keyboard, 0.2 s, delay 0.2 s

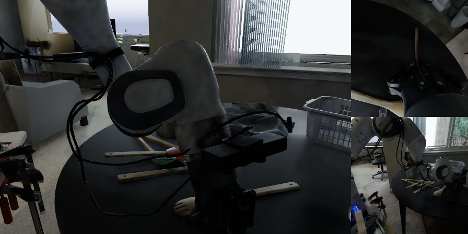R 93 350 327, 25 88 -40, -84 0 -54, 22. Camera 373, 0 34 94, 100 0 0

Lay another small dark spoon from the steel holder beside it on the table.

> r8 x1
